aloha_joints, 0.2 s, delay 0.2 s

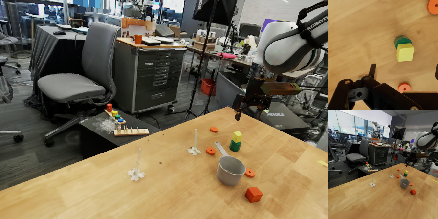R joints -9 39 0 -99 -1 138 13, 662 -114 139, 0 -1 -100, 37 93 -1, 88. Camera 383 568 464, 66 -60 -45, -62 -78 13
[-0.165, 0.679, -0.005, -1.723, -0.021, 2.407, 0.220, 1.00]

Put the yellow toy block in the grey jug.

[-0.166, 0.700, -0.002, -1.682, -0.006, 2.383, 0.230, 1.00]
